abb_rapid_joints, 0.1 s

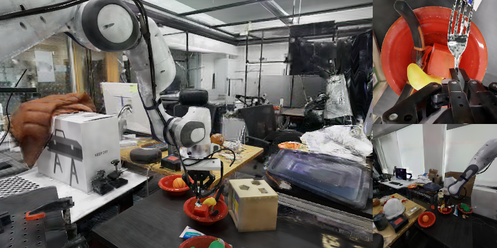R joints -3 57 9 -94 -15 151 -37, 652 69 102, 0 0 -100, -77 64 0, 8. Camera 160 -552 547, 56 80 -20, 82 -58 -1
MoveAbsJ [-3.0,56.7,8.8,-94.2,-14.6,150.7,-37.1], vmax, fine, tool0;
g_MoveTo 7.5;

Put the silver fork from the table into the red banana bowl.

MoveAbsJ [-3.2,56.9,9.0,-94.0,-14.1,150.4,-37.9], vmax, fine, tool0;
g_MoveTo 0.3;
